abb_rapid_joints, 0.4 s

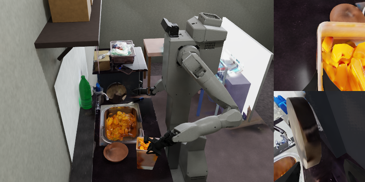R joints 36 -27 11 101 -45 36 -16, 368 -341 93, 97 -24 -9, -26 -88 -40, 64. L joints -44 35 41 -113 25 44 40, 338 563 241, 62 -19 -76, -20 -98 9, 5. Camera 509 1586 1419, -8 -82 -56, -100 10 0
T_ROB_R: MoveAbsJ [36.2,-26.8,10.8,100.5,-45.1,35.5,-16.2], vmax, fine, tool0;
T_ROB_R: g_MoveTo 64.0;
T_ROB_L: MoveAbsJ [-44.1,35.3,40.6,-112.5,25.4,44.2,39.7], vmax, fine, tool0;
T_ROB_L: g_MoveTo 4.5;

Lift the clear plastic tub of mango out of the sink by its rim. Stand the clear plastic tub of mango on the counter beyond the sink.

T_ROB_R: MoveAbsJ [36.5,-26.9,11.0,100.7,-45.3,35.1,-16.0], vmax, fine, tool0;
T_ROB_R: g_MoveTo 66.1;
T_ROB_L: MoveAbsJ [-42.8,34.2,44.8,-107.1,24.5,45.6,41.2], vmax, fine, tool0;
T_ROB_L: g_MoveTo 0.0;
